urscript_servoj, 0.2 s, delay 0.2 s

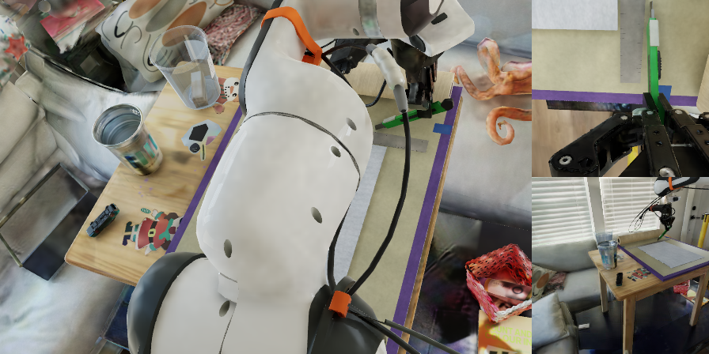R joints -13 35 -4 -63 -7 94 88, 673 -226 84, -11 -12 -99, 97 -23 -8, 7. Camera 151 -179 724, 51 26 -82, 13 -97 -22
servoj([-0.2231, 0.6060, -0.0711, -1.0978, -0.1138, 1.6331, 1.5399])
rq_move(233)

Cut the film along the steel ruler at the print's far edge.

servoj([-0.2490, 0.6187, -0.0736, -1.0789, -0.1014, 1.6269, 1.5100])
rq_move(254)
